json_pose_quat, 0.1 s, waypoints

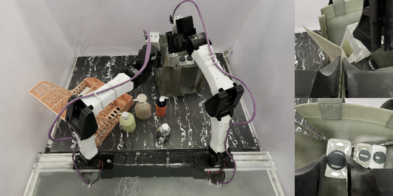R 518 -110 278, 77 22 -59, 29 -96 1, 33. L 451 -35 289, 92 -33 -22, -30 -94 16, 3. Camera -125 10 846, 51 2 -86, 0 -100 -2
{"right": {"position": [0.518, -0.110, 0.278], "rotation": [0.060, -0.883, -0.132, -0.446], "gripper": 0.033}, "left": {"position": [0.451, -0.035, 0.289], "rotation": [0.158, 0.779, -0.071, 0.602], "gripper": 0.003}}

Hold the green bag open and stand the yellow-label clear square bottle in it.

{"right": {"position": [0.520, -0.123, 0.230], "rotation": [0.061, -0.892, -0.126, -0.429], "gripper": 0.000}, "left": {"position": [0.451, -0.035, 0.290], "rotation": [0.157, 0.782, -0.074, 0.599], "gripper": 0.000}}
